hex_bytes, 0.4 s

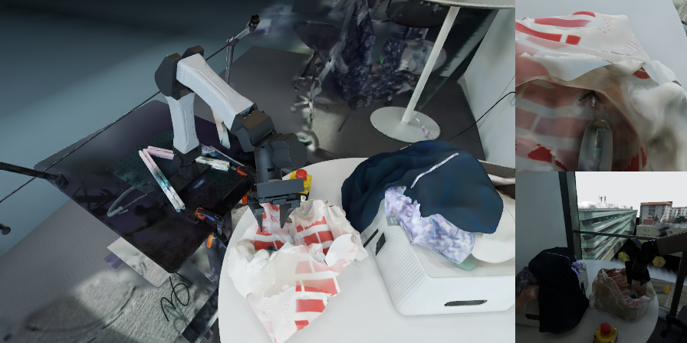R 34 556 387, 11 76 -64, -98 -3 -21, 50. Camera 687, 0 69 72, 100 0 0

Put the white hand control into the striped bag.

8998436537F47FD809528
